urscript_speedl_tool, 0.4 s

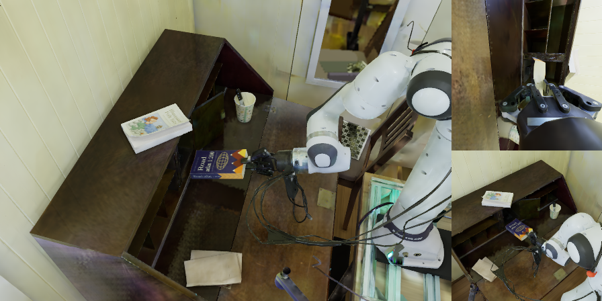R 69 1018 786, -94 30 18, -29 -95 4, 26. Camera 1137, 0 77 64, 100 0 0

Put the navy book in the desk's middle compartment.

speedl(in_tool([-0.027, 0.005, 0.012, -0.01, -0.03, 0.01]), a=5)
rq_move(255)
